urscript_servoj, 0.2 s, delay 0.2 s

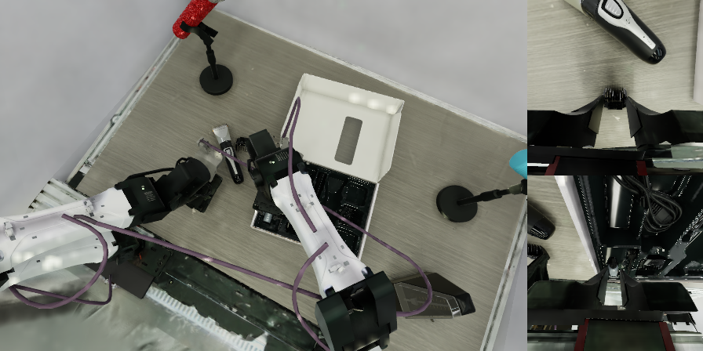R joints 51 131 112 -72 1 42, 238 32 64, -1 -1 -100, 17 -99 1, 26. L joints -28 66 25 -19 -12 -18, 210 218 25, 52 -5 -85, -11 -99 -1, 46. Camera 144 -3 770, 23 13 -97, 47 -88 -1
servoj([0.8940, 2.2787, 1.9511, -1.2631, 0.0088, 0.7316]) # right
rq_move(180) # right
servoj([-0.4911, 1.1605, 0.4361, -0.3318, -0.2110, -0.3209]) # left
rq_move(122) # left

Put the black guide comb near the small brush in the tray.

servoj([0.8870, 2.2117, 1.9751, -1.3321, 0.0270, 0.7308]) # right
rq_move(142) # right
servoj([-0.5299, 1.1123, 0.5585, -0.5101, -0.2180, -0.3363]) # left
rq_move(135) # left
